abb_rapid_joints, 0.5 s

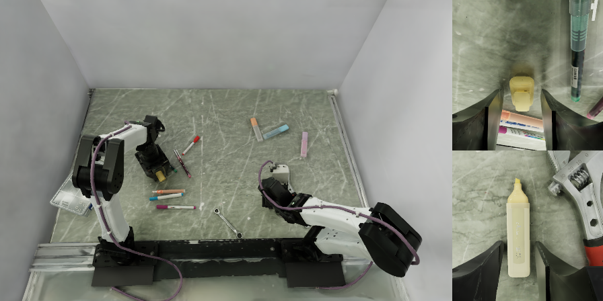R joints 47 65 16 -8 30 35, 200 -190 21, 70 1 -71, 2 -100 1, 36. L joints -10 110 67 -48 -1 -43, 293 228 17, 0 0 -100, 53 -85 0, 41. Camera -179 18 968, 52 -4 -85, -3 -100 3
T_ROB_R: MoveAbsJ [46.6,64.6,16.1,-7.7,30.3,35.2], vmax, fine, tool0;
T_ROB_R: g_MoveTo 35.6;
T_ROB_L: MoveAbsJ [-10.3,109.7,67.1,-48.4,-0.8,-42.7], vmax, fine, tool0;
T_ROB_L: g_MoveTo 41.5;

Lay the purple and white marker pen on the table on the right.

T_ROB_R: MoveAbsJ [50.8,57.9,32.4,-30.2,29.7,35.1], vmax, fine, tool0;
T_ROB_R: g_MoveTo 35.7;
T_ROB_L: MoveAbsJ [-10.3,104.3,76.8,-63.1,-0.4,-42.7], vmax, fine, tool0;
T_ROB_L: g_MoveTo 42.3;
